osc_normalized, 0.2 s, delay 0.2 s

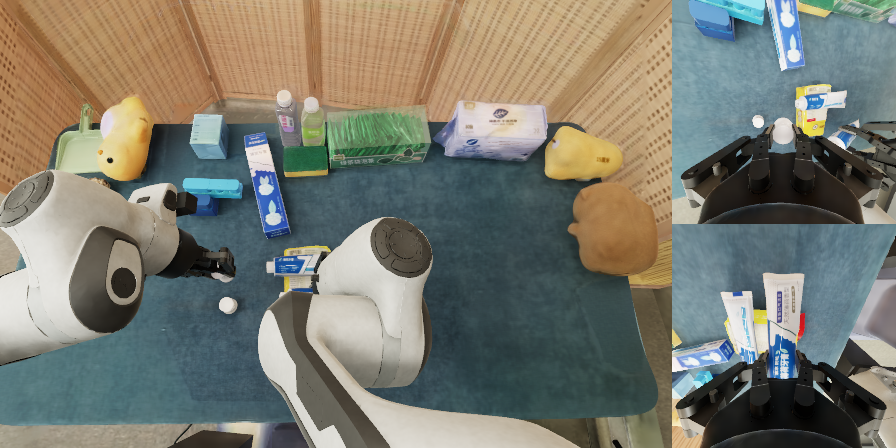R 371 19 153, -4 30 -95, -99 -11 0, 38. L 403 194 179, 3 -32 -95, 12 -94 32, 28. Camera 263 -20 831, 35 2 -93, 8 -100 1

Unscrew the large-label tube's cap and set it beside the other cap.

[-0.006, 0.051, -0.046, -0.094, -0.010, 0.006, 1.00, -0.002, 0.029, -0.175, 0.103, 0.010, -0.006, 0.99]
